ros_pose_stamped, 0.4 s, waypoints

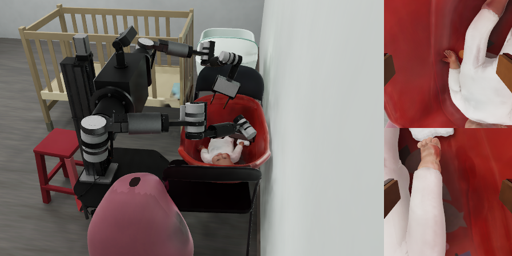R 624 77 137, 16 54 -83, 96 -27 1, 74. L 468 268 256, -34 -8 -94, 94 -4 -34, 74. Camera 497 -1497 1291, -9 82 -56, 99 10 0
right_pose: {position: {x: 0.6237, y: 0.0768, z: 0.1371}, orientation: {x: -0.760, y: -0.581, z: -0.236, w: 0.172}}
right_gripper: {position: 0.0740}
left_pose: {position: {x: 0.4681, y: 0.2681, z: 0.2558}, orientation: {x: -0.704, y: -0.688, z: 0.151, w: 0.092}}
left_gripper: {position: 0.0740}

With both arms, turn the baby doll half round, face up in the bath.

right_pose: {position: {x: 0.6079, y: 0.1128, z: 0.1137}, orientation: {x: -0.756, y: -0.581, z: -0.239, w: 0.180}}
left_pose: {position: {x: 0.4680, y: 0.2682, z: 0.2559}, orientation: {x: -0.704, y: -0.688, z: 0.151, w: 0.093}}
